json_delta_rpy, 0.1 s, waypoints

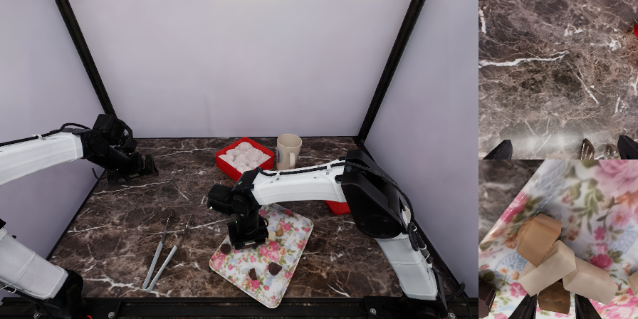R 173 -19 19, -2 -2 -100, 22 -98 2, 36. L 352 319 133, 41 -22 -89, 11 -95 28, 95. Camera -171 -3 652, 76 1 -65, 0 -100 -1

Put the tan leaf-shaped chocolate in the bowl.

{"right": {"rotation": {"roll": 0.6, "pitch": 0.1, "yaw": -0.3}, "grip": 0.36}, "left": {"position": {"x": 0.0, "y": 0.0, "z": 0.1}}}
